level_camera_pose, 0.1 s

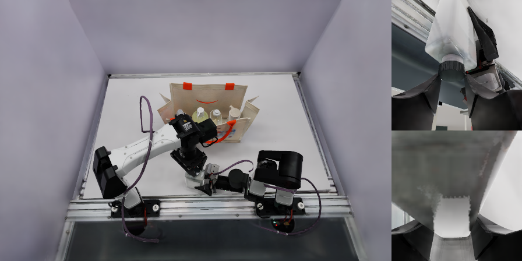R 8 922 270, -95 22 21, 21 0 98, 46. L -4 768 270, -1 100 -5, 71 4 70, 34. Camera 963, 0 87 50, 100 0 0
R502731317405522521521500598046 L499692317499600495571504570034

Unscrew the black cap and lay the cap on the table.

R502731318405522522522499597003 L498689319500600500572500569000
